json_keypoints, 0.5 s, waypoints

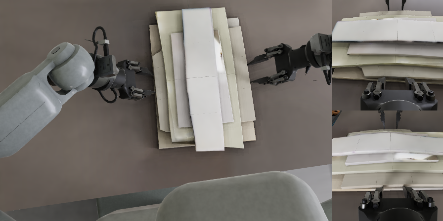R 373 -238 33, 2 69 -72, 100 -2 0, 47. L 382 21 34, -1 -60 -80, -100 2 0, 46. Camera 117 22 1250, 15 -2 -99, -14 -99 0
{"right": {"points": [371.3, -321.5, 119.4, 340.1, -237.4, 33.0, 406.7, -239.0, 33.0]}, "left": {"points": [383.4, 93.4, 129.9, 348.9, 21.9, 34.0, 415.3, 20.8, 34.0]}}

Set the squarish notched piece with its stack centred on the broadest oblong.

{"right": {"points": [371.9, -337.2, 126.7, 340.6, -252.5, 41.0, 407.0, -253.6, 41.4]}, "left": {"points": [381.6, 110.8, 136.5, 346.2, 38.8, 41.2, 412.7, 37.2, 41.0]}}
